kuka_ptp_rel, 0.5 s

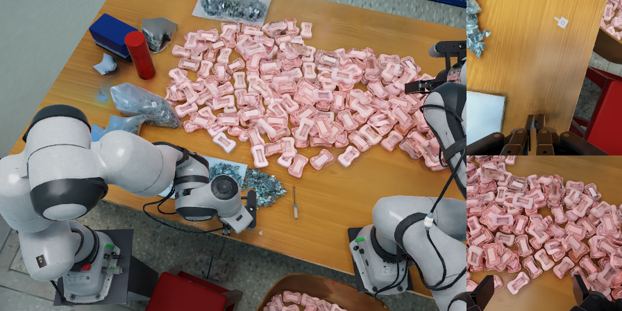R joints -5 -63 -6 -159 -1 123 -10, 348 -530 407, 47 1 -88, 1 -100 0, 90. L joints -68 16 -9 -145 10 161 7, 94 25 22, 1 -1 -100, -100 6 -1, 8. Camera -227 12 1225, 43 -1 -90, -3 -100 0

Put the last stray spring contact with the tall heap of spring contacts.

L: PTP_REL {A1 -1.02, A2 -3.49, A3 2.76, A4 0.18, A5 -4.01, A6 -3.47, A7 -14.47}
L: GRIP(0.4)
